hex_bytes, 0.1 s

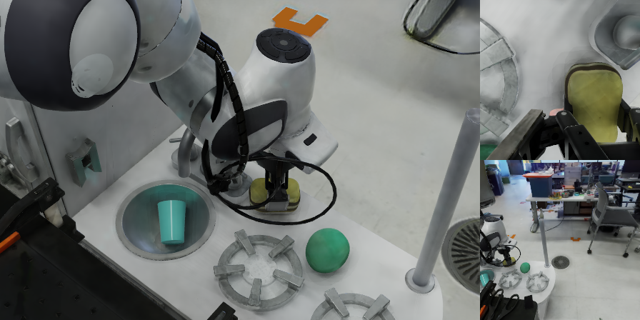R 57 848 677, 0 99 11, -2 -11 99, 41. Camera 878, 0 75 66, 100 0 0

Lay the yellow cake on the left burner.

7F77FA7EE800800800FC6
